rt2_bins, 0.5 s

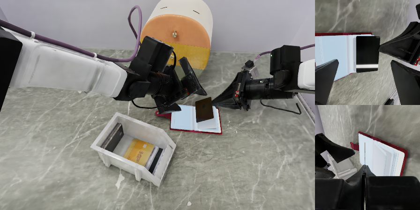R 394 -204 64, 42 74 -53, -4 -56 -83, 0. L 385 -121 80, 49 -66 -57, -3 -66 75, 91. Camera -14 -20 501, 66 -1 -75, 1 -100 3

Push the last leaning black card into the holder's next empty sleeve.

0 129 133 126 128 128 128 255 128 129 122 130 129 128 1
